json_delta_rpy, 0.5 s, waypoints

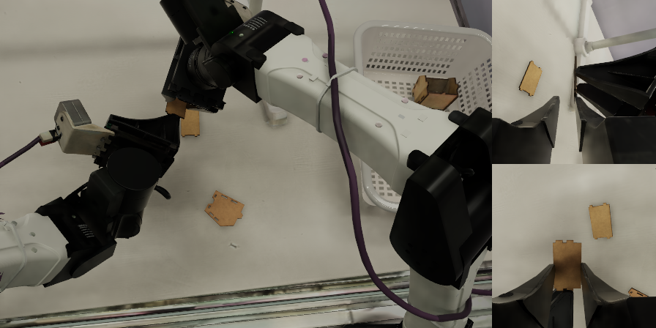R 369 45 120, 43 29 -85, -16 -91 -39, 30. L 325 67 112, 95 -8 -30, 24 -45 86, 17. Camera 21 5 719, 37 -9 -93, -2 -100 9

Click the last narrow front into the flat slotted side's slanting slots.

{"right": {"position": {"x": -5.0, "y": 1.9, "z": 0.5}, "rotation": {"roll": 0.4, "pitch": 1.0, "yaw": 1.0}, "grip": 0.22}, "left": {"position": {"x": 10.3, "y": -0.3, "z": 5.5}, "rotation": {"roll": -0.1, "pitch": -0.4, "yaw": 1.2}, "grip": 0.14}}
